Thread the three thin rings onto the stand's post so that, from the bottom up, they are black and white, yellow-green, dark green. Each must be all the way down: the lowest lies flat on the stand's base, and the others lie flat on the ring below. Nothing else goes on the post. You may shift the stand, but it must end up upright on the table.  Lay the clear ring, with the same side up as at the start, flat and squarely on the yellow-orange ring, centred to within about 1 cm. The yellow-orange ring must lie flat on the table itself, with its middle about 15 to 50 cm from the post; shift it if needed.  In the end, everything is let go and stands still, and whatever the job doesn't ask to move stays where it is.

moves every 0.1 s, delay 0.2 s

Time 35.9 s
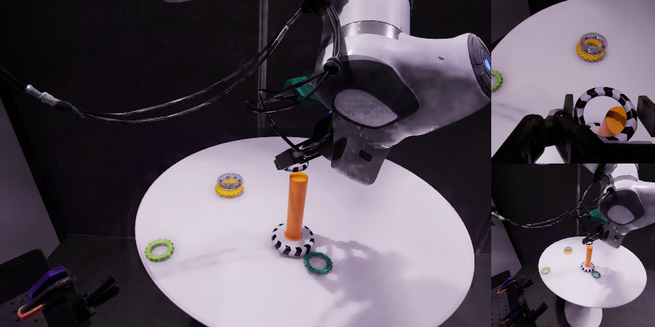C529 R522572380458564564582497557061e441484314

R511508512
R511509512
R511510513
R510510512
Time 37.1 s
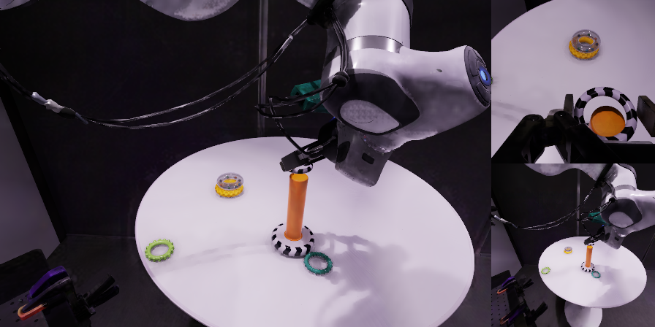C529 R525576383458564564583498556061e444488316

hold
R500499498
R499498497
R498498498
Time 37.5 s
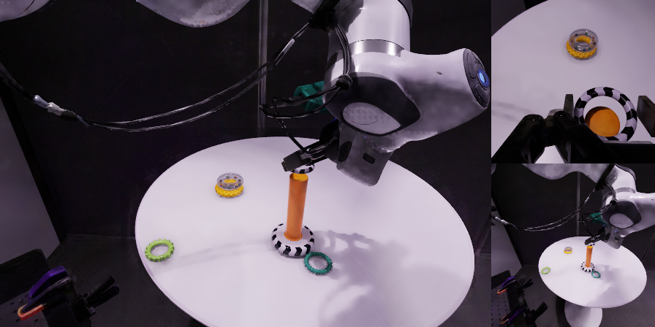C529 R526577385458564564583499555061e446490316

R497498499
R497499499
R497499500
R498499500
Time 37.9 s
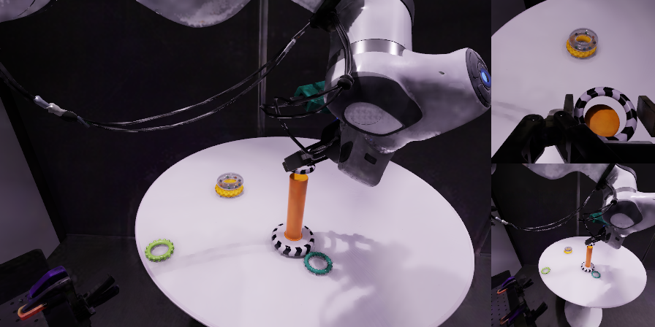C529 R526577384458564564583499556061e446490316

R498499499
R499499499
hold
R502503502
R505507506
R504512505
R504516504
R505515503
R506512502
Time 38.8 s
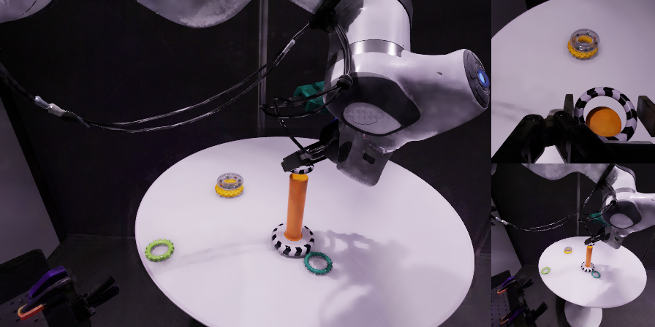C529 R525578385457564564583500556061e446490317

R507509502
R507506503
R507506503
R506505503
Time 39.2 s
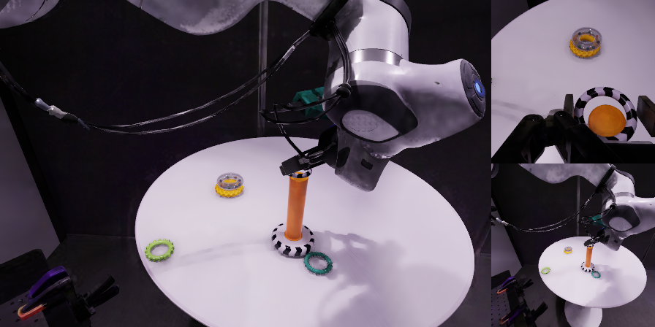C529 R525579385457564564583501556061e447491317

R505507503
R503509502
R502512502
R502514501
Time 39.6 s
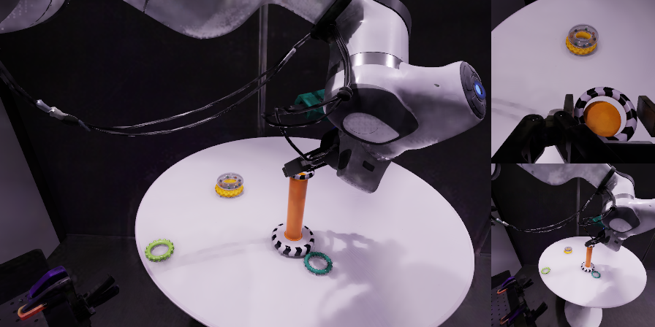C529 R527581385458564564583500555061e447492317

R501518502
R501521502
R501527502
R501531502
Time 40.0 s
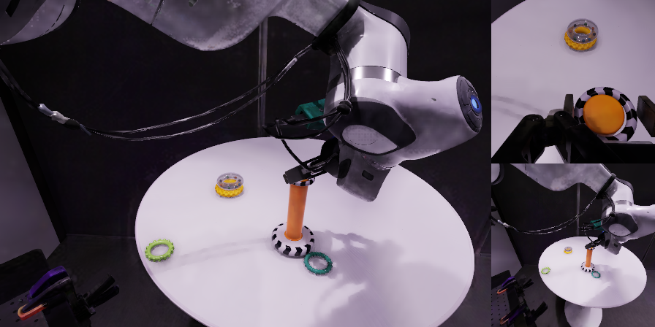C529 R527586385458564564583500555061e449495318

R501538502
R501543501
R501534502
R501535502
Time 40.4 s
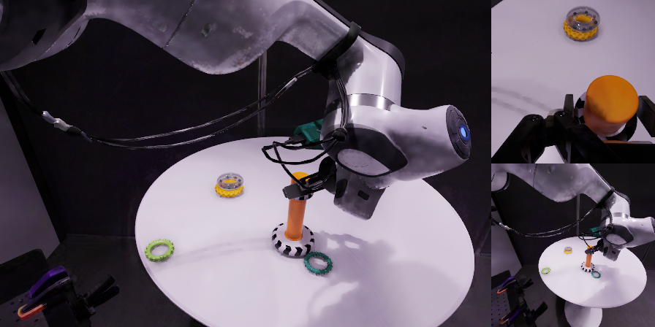C529 R527597385458565564583500555061e451499319

R501534502
R501528502
R501527503
R501524503
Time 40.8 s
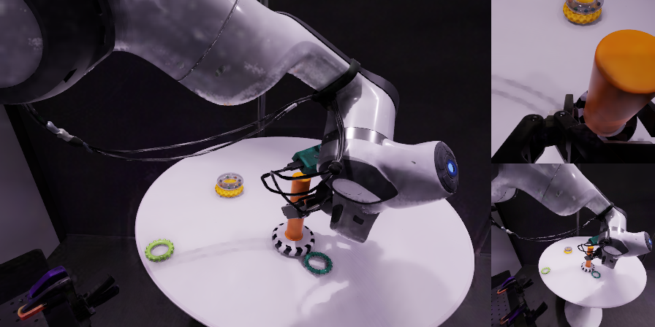C529 R527609385457565563583500555061e454505320

R501521503
R501518502
R501515502
R501512502
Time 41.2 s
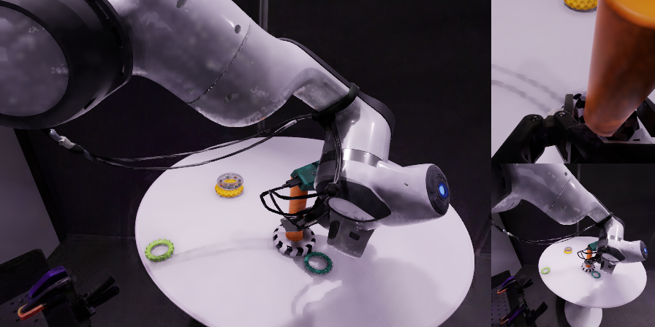C529 R527616385457565563583500556061e456509320

R501509503
R500508503
R500507503
R500506502
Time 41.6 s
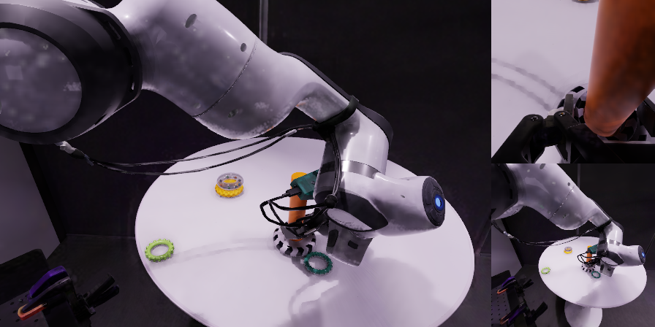C529 R527620385457565563583500556061e457512320

R500505502
R500503502502500499523
R500501502502500499523
R500499502501500500523
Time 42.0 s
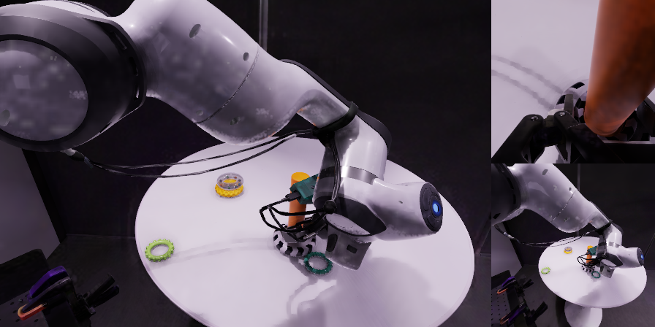C529 R527623385458565563583500556061e458513321

R500498502501500500513
R500498502
R499498501
hold
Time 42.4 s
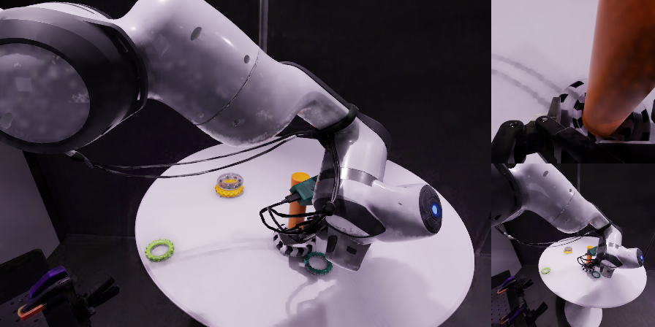C529 R527623386458564564583500556084e458514321

hold
hold
hold
hold
hold
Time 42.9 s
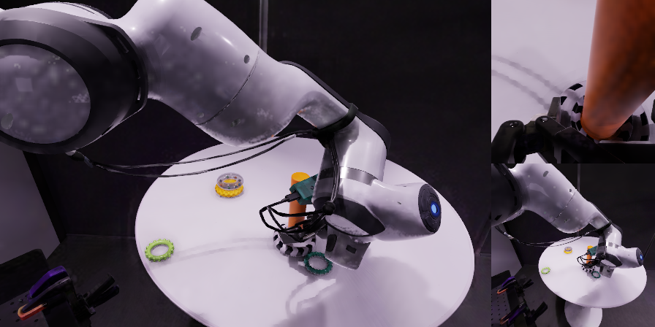C529 R527623386458564564583499556084e458514320

hold
hold
hold
hold
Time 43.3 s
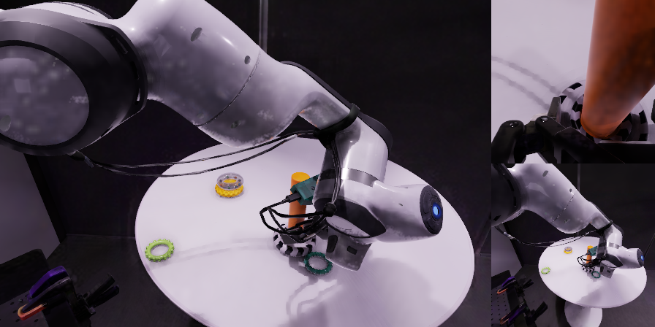C529 R527622386458564565583499555084e458514319

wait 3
R504496491
R509490482
R511485469
R512480458
R510476451
R506479460
R491484465
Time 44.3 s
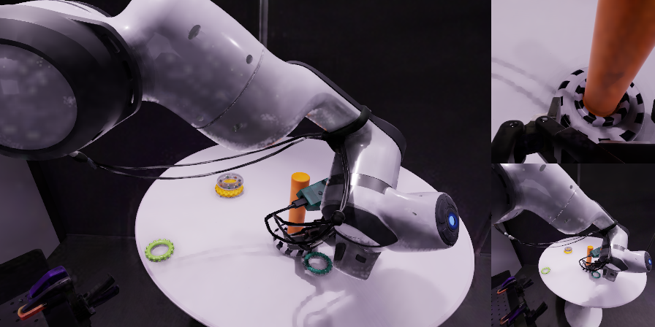C529 R531620377459563566584498554084e458513316

R476490468498497500500
R463494466497497500500
R466495472497497501500
R461494478497498500500
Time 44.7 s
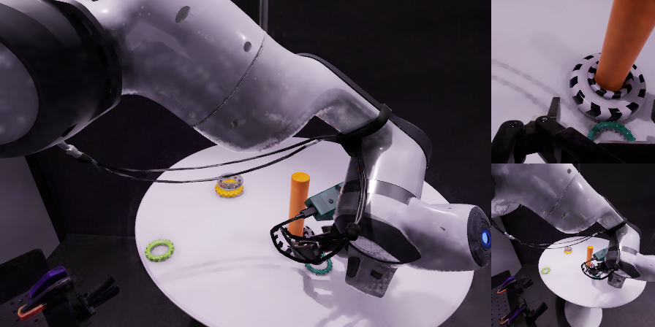C529 R529617368459562567584497554084e457508312

R456493485497499500500
R449495489497499499500
R455494492497499499500
R453493496
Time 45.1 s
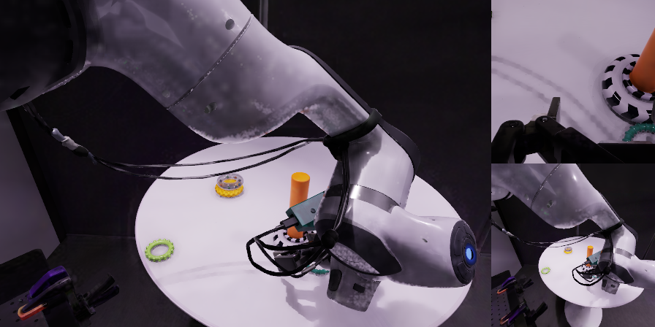C529 R519617363458562566583498555084e454501311

R452492500
R449493502
R457493503
R457492505
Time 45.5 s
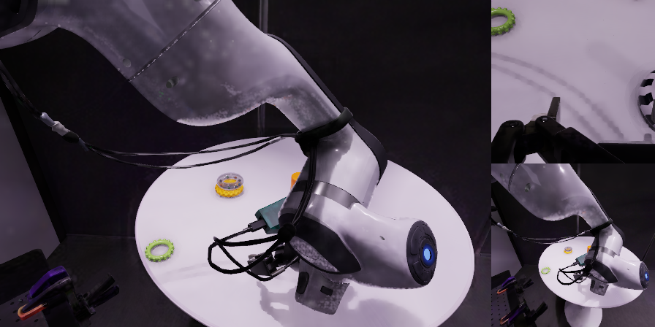C529 R508617362457563565583499556084e449493311

R456492506
R453492507
R460492506
R459492506
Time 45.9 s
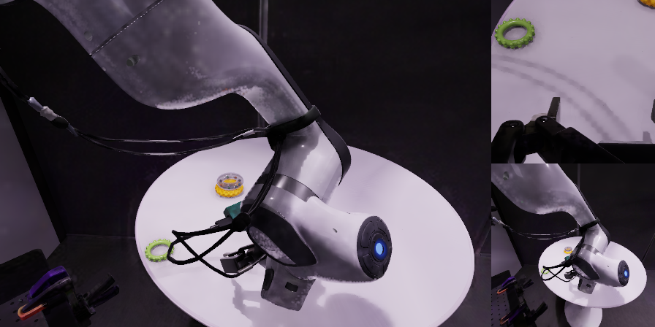C529 R495618364456563564582499557084e444487312

R458491507
R454492508
R462492506
R460492506
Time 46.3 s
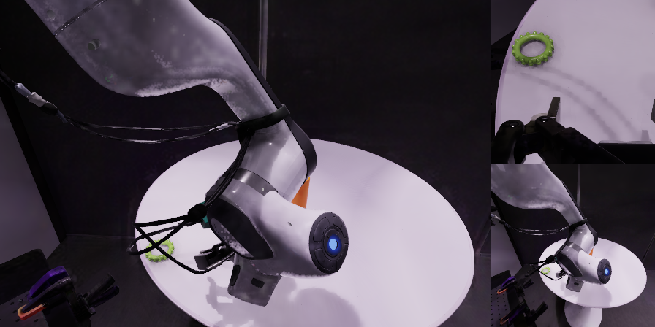C529 R483618366456563564582500557084e438481313

R459492507
R455493508
R463493507
R465494506
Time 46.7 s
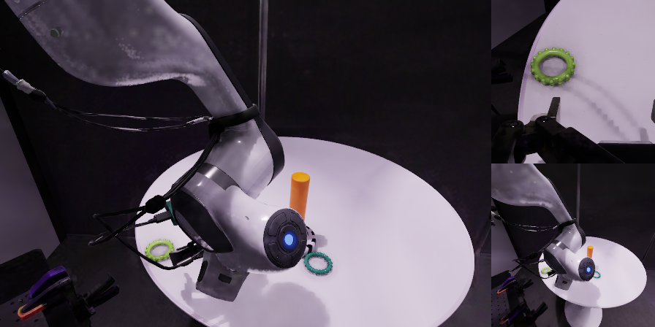C529 R469618369456563564582500557084e433476314

R469494506
R472494505
R475494505
R480494504
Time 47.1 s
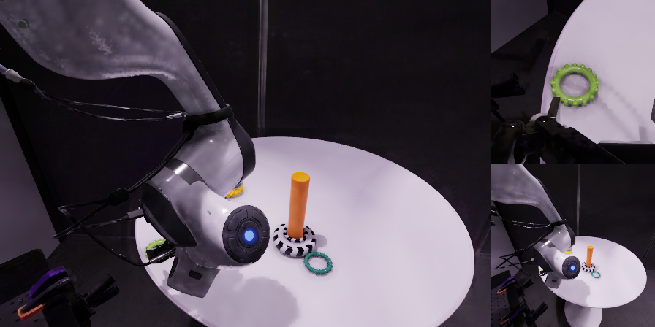C529 R458618370456563564582500557084e428473315

R485495504
R488495503
R491496503
R492497503
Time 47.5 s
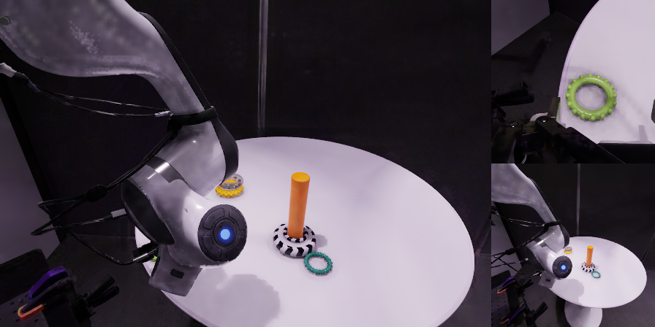C529 R453619371456563564582500557084e426472315

R492497504
R492497504
R494496504
R496495503
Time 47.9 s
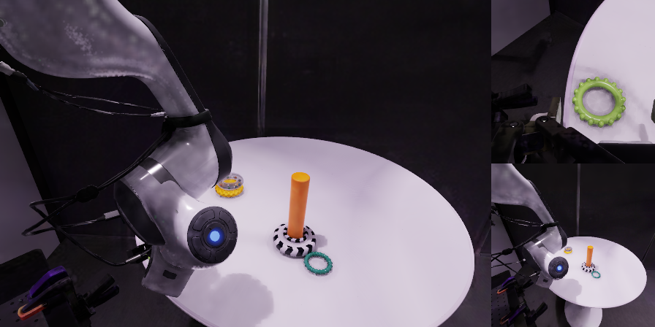C529 R450620372456563564582500557084e426472316

R499494503
R501493502
R501493502
R501493502
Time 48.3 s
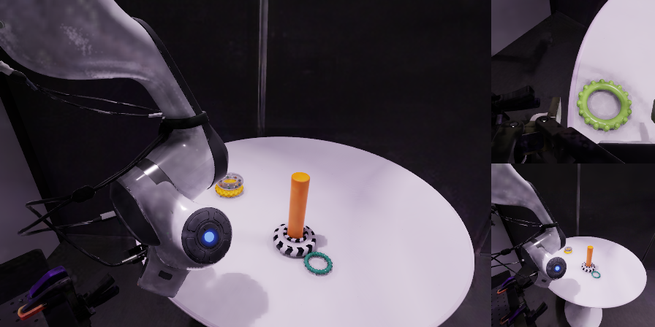C529 R448620372456563564582500557084e425472316

R501494502
R500495501
R500497499
hold
